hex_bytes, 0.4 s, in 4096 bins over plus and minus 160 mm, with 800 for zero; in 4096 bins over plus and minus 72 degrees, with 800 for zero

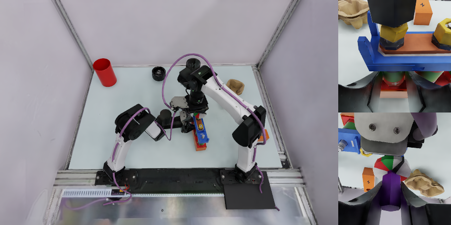R 138 755 457, -1 100 0, -23 0 97, 26. L 131 900 457, 99 6 14, 14 2 -99, 36. Camera 969, -1 86 51, 100 2 0

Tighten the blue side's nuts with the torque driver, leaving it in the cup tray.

8117FD805800800800DAC800800800800800800C45
